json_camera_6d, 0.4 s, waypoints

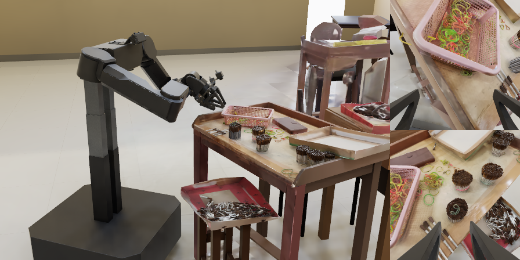R 117 -109 1902, 77 63 5, -22 34 -92, 38. L 85 -109 2138, 72 69 -6, -5 -3 -100, 99. Camera 695, 0 -94 -34
{"right": {"position": [0.117, -0.109, 1.902], "rotation": [0.596, -0.696, -0.399, -0.218, 0.338, -0.916], "gripper": 0.038}, "left": {"position": [0.085, -0.109, 2.138], "rotation": [0.695, -0.719, -0.015, -0.055, -0.032, -0.998], "gripper": 0.099}}

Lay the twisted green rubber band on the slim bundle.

{"done": true}
